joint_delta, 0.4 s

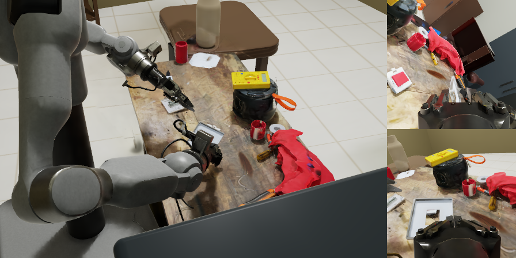R joints -79 43 7 97 38 0 -18, 404 -152 90, 64 63 -44, 61 -76 -19, 2. L joints 64 -47 9 -107 -84 19 4, 377 -20 155, 46 -81 -37, -27 -53 81, 34. Camera -45 -995 908, 32 72 -62, 92 -40 0

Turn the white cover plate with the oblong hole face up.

R496564510477540548509498 L500500500500500500500499
